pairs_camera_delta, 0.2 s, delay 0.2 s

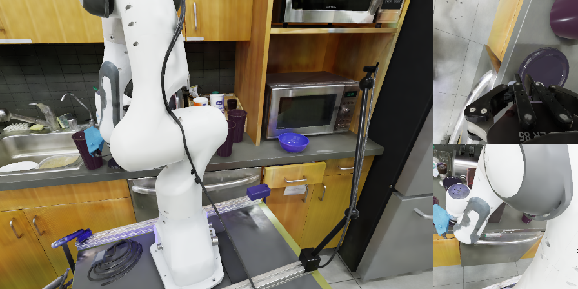R -399 83 985, -11 76 64, -48 -61 64, 14. Camera 710, 0 -88 -48

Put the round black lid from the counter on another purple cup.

position x=+9 y=-24 z=-26 rotation rx=+0.8 ry=-0.1 rz=+0.0 grip=-13
